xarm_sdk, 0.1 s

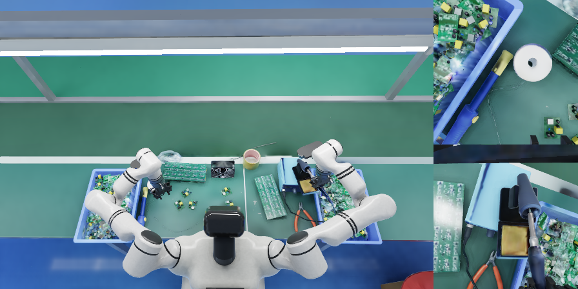R 313 -411 212, 6 -22 -97, 30 -93 23, 19. L 295 266 143, 0 0 -100, 57 -82 0, 33. Camera -149 9 1279, 53 2 -85, 1 -100 -1
right.set_servo_cartesian([312.5, -411.4, 212.3, 166.9, 0.6, 18.0])
right.set_gripper_position(260)
left.set_servo_cartesian([294.9, 266.0, 143.1, -179.9, 0.0, 35.0])
left.set_gripper_position(456)

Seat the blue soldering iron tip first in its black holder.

right.set_servo_cartesian([326.1, -405.6, 214.6, 167.0, 2.7, 18.6])
right.set_gripper_position(0)
left.set_servo_cartesian([295.1, 266.0, 143.2, -179.9, -0.1, 35.0])
left.set_gripper_position(470)
